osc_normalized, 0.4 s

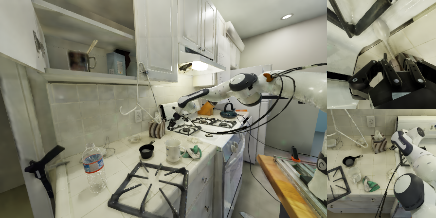R 776 -342 42, 49 31 -82, -51 86 1, 30. Camera 375 531 376, 45 -88 -15, -89 -45 -3

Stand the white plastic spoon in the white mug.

[-0.001, 0.003, -0.058, 0.000, 0.000, 0.000, 0.29]
